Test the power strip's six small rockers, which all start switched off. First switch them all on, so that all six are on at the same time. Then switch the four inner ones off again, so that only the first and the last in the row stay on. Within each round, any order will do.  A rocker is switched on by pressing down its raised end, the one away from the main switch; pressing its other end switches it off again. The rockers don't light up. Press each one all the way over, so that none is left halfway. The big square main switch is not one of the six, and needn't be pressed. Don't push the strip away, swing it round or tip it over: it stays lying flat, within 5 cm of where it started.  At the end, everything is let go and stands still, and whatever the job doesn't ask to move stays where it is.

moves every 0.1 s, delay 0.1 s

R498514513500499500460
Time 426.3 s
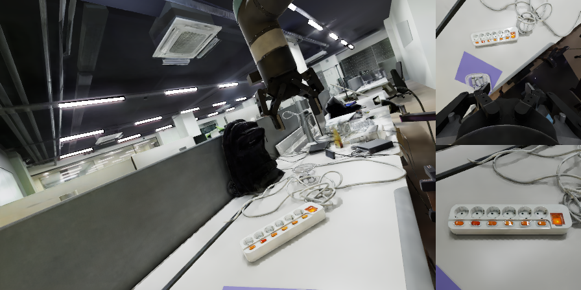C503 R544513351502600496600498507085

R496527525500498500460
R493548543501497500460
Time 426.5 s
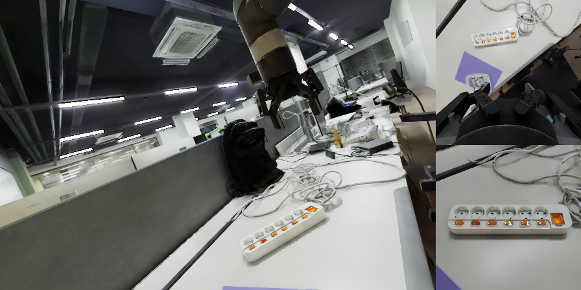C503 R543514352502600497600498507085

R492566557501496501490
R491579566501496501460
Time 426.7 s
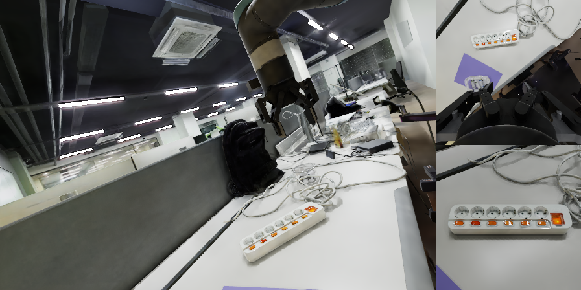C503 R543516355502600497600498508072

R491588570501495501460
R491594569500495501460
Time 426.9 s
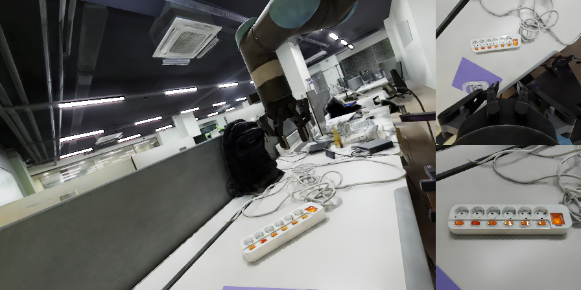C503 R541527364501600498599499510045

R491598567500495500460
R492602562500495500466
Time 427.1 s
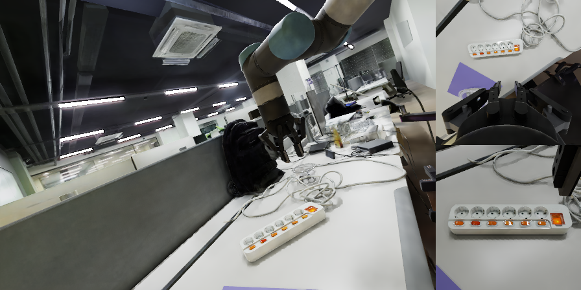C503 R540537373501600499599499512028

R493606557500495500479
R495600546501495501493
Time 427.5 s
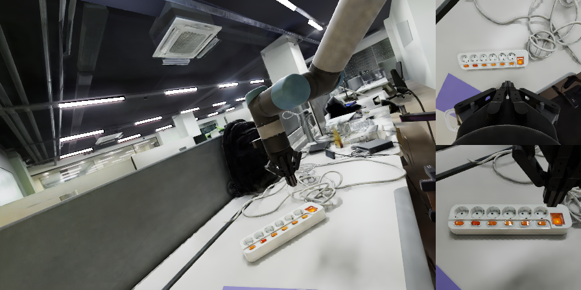C503 R538558387501600499599499516002

R499561513500496500500
R501544506
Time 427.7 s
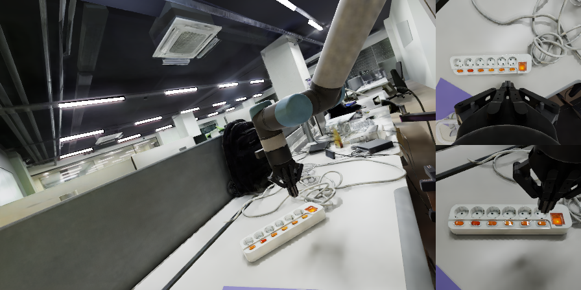C503 R537571392500600501598500519001

R501532502
R502521499
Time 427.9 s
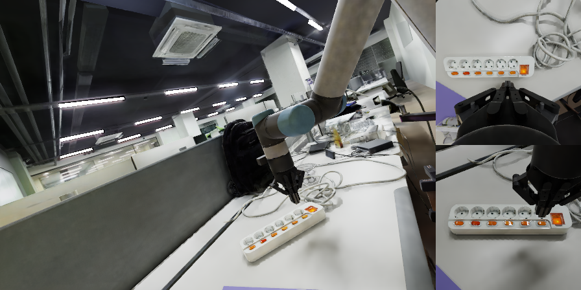C503 R537575393500600501598500520001

R502514498
R502509498
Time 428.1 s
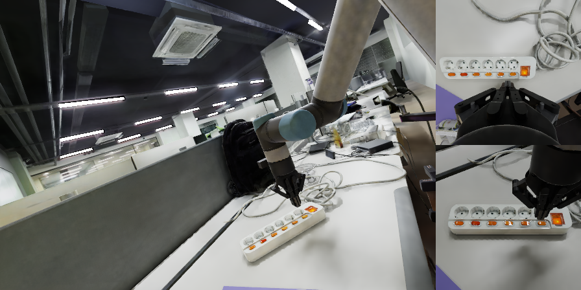C503 R537579393500600501598500521001

R502506497
R502505497
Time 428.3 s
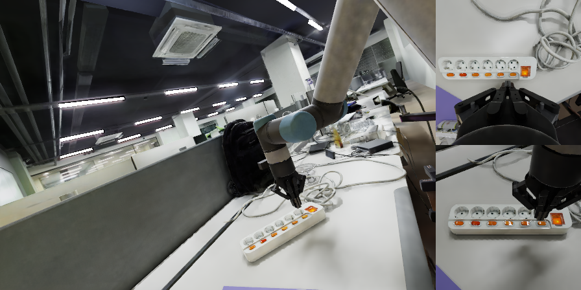C503 R537580394500600501598500521001

R502504497
R502503497
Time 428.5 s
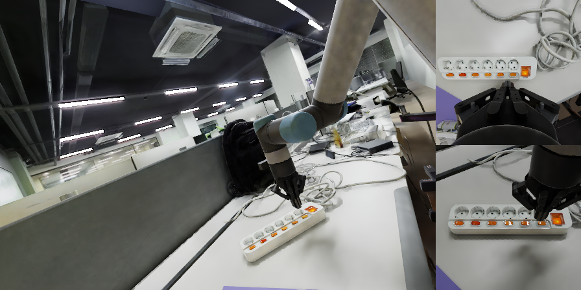C503 R537580393500600501598500521001

R502502498
R501501499
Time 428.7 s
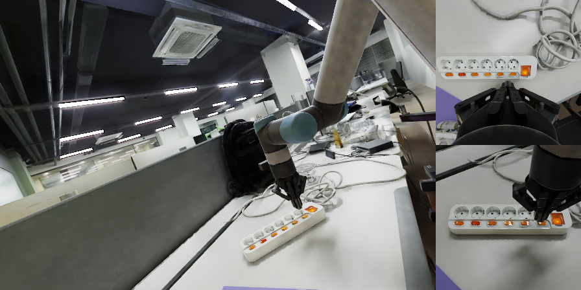C503 R537580393500600500598500521001

hold
hold
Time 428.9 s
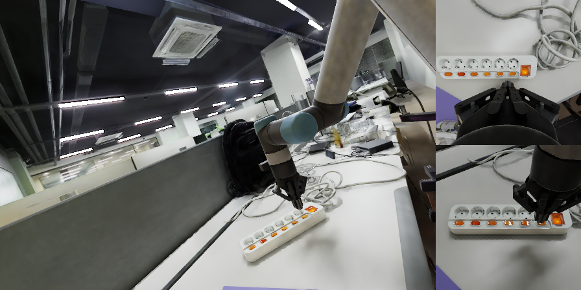C503 R537581393500600500598500521001

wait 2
R501509505
R501518510500499500499
R501524511
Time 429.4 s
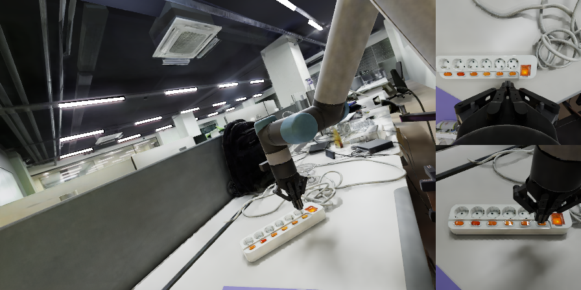C503 R538581393501600500598500521001

R501528510
R500525507
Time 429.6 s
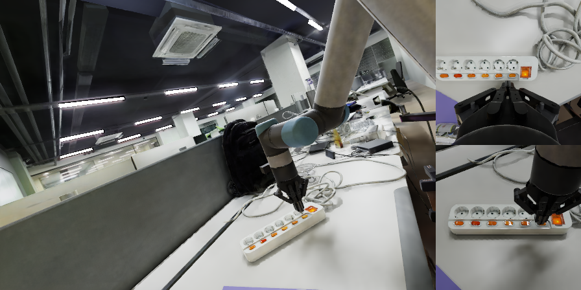C503 R538584394501600499598500521001

R500522504
R500516502
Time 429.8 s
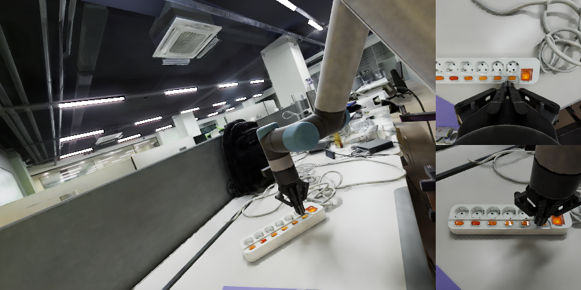C503 R538587395501600499598500521001

R500512501
R500508501
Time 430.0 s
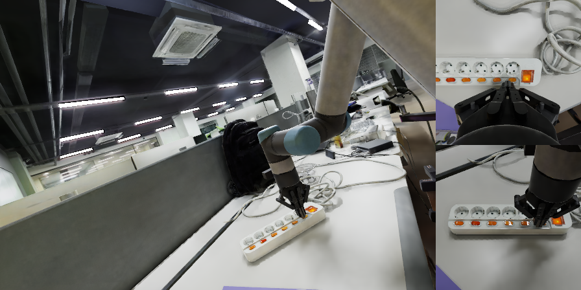C503 R538590395501600500598500521001

R500505501
R500503500
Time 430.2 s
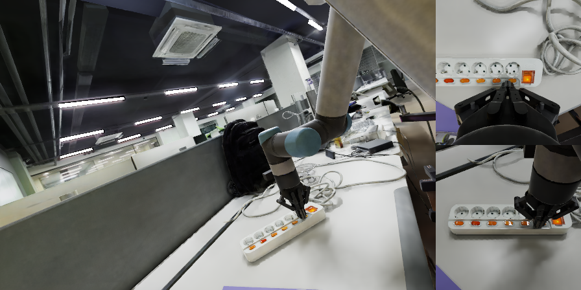C503 R538591395501600500598500521001

R500502500
hold
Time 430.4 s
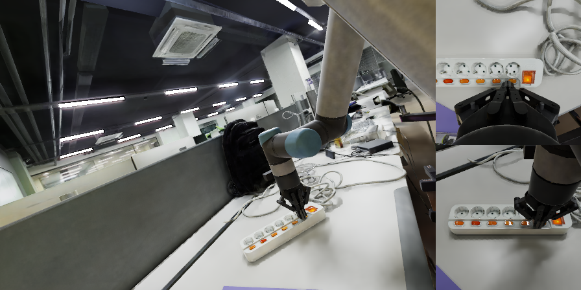C503 R538591395501600500598500521001

hold
hold
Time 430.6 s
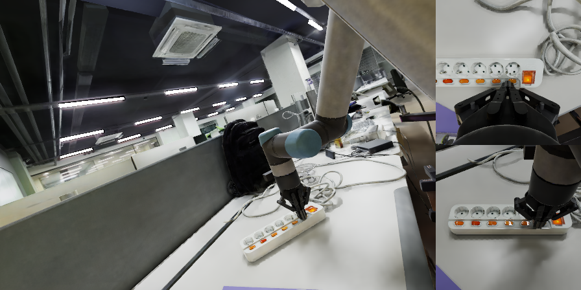C503 R538591395501600500598500521001

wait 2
R495495499
R490489498
R474490494
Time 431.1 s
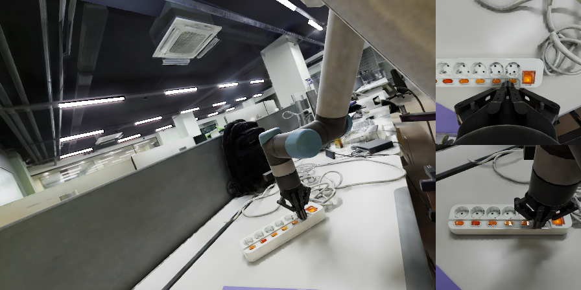C503 R538591395501600500598500521001

R459492491
R460497492
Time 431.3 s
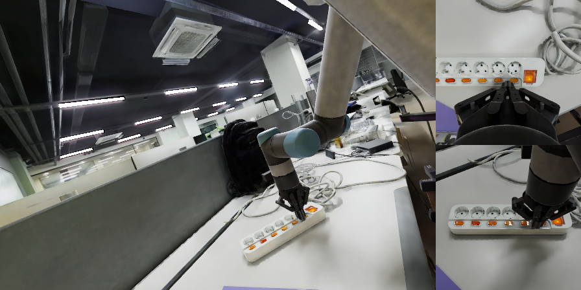C503 R536591394501600499598499521001

R465502494
R479504497
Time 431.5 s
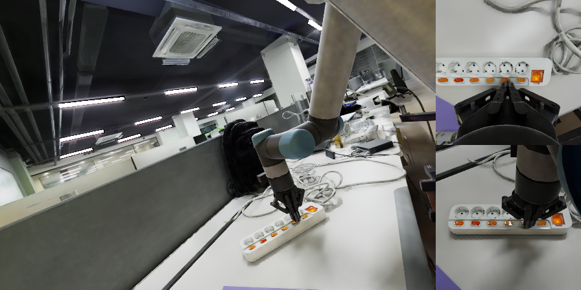C503 R531590393501600499598499521001

R491505499
R497503501
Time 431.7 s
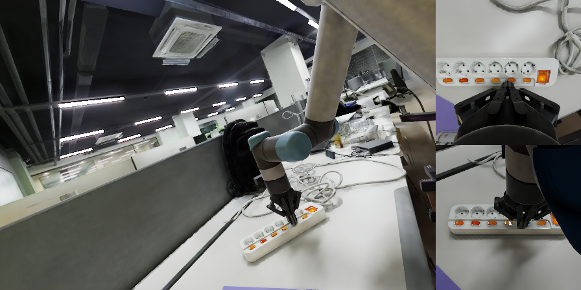C503 R528591393501600499598499521001

R499502501
hold
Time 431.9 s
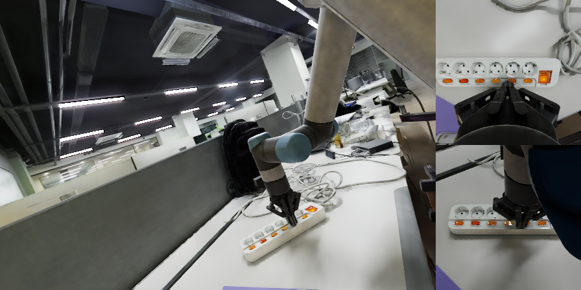C503 R528591393501600500598499521001

hold
R494495499
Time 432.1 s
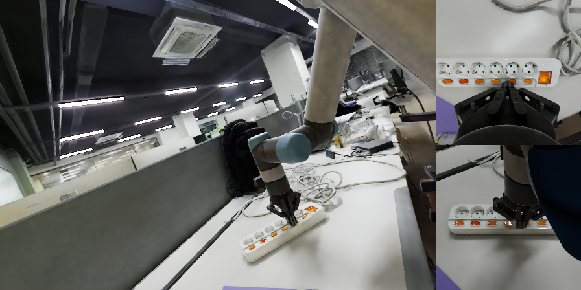C503 R528592393501600500598499521001

R489489498
R474490494
R459491491
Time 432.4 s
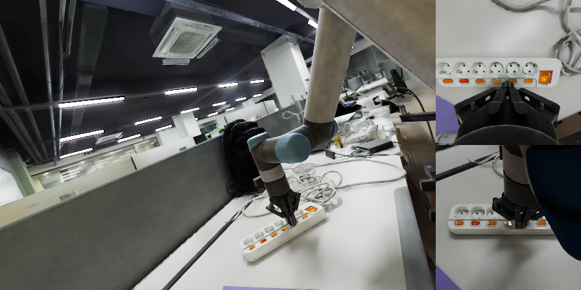C503 R527591393501600499598499521001

R460496492
R465502493
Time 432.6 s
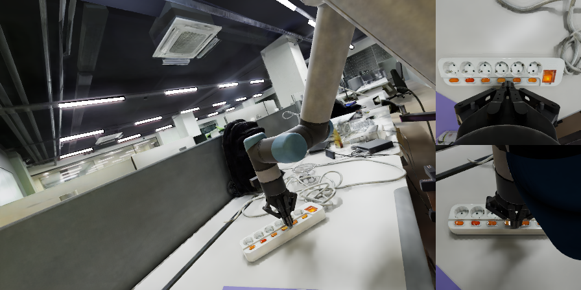C503 R525590392501600499598499521001

R479505496
R491506499
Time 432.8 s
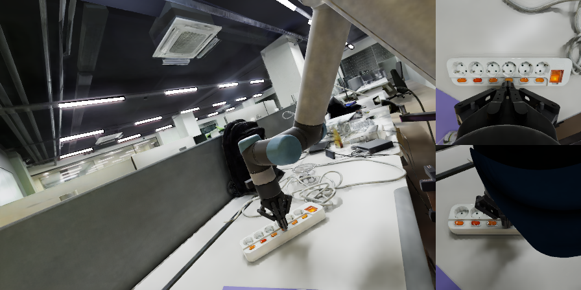C503 R520590391501600500598499521001

R497504501
R499502501
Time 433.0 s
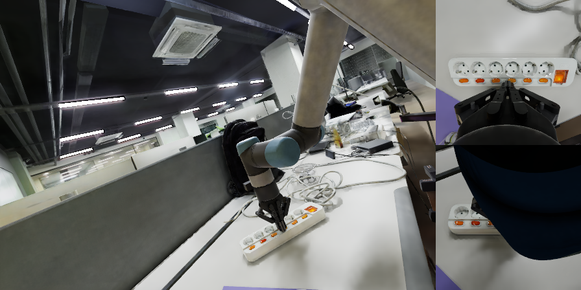C503 R518591390501600500598499521001

hold
hold
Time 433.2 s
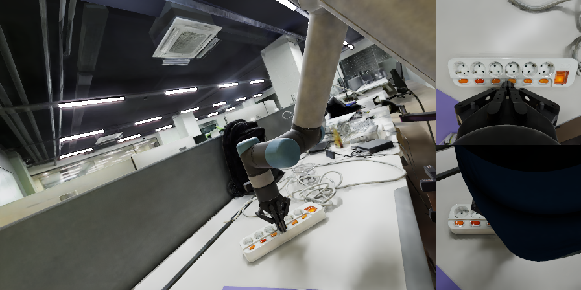C503 R518591391501600500598499521001

R494495499
R489489498
R473490494
